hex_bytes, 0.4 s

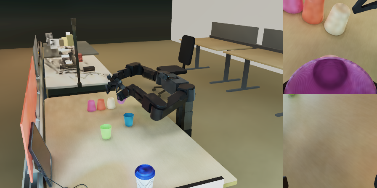R -244 716 2010, -20 58 -79, -87 27 42, 90. L -148 693 1849, -43 58 69, 72 -23 65, 76. Base. Camera 878, 0 34 94, 100 0 0

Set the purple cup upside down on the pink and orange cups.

9EE679910A5EA9D82318894D70C68867CB2E7CA4C1800800800
